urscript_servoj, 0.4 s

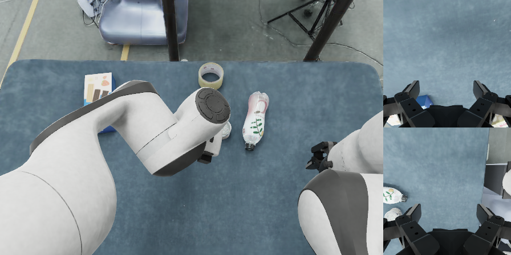R joints 0 -40 -1 -153 0 112 45, 327 -255 296, -2 1 -100, -100 1 2, 85. L joints -1 5 -27 -133 28 128 8, 454 76 157, 7 34 -94, -98 18 -1, 85. Camera 215 -7 867, 40 2 -92, 2 -100 -1
servoj([-0.0013, -0.6963, -0.0199, -2.6772, -0.0024, 1.9562, 0.7776]) # right
rq_move(0) # right
servoj([-0.0138, 0.0860, -0.4797, -2.3298, 0.4863, 2.2376, 0.1315]) # left
rq_move(0) # left

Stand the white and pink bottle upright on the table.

servoj([-0.0912, 0.3032, -0.5271, -2.1163, 0.7053, 2.3381, 0.5248]) # left
rq_move(1) # left
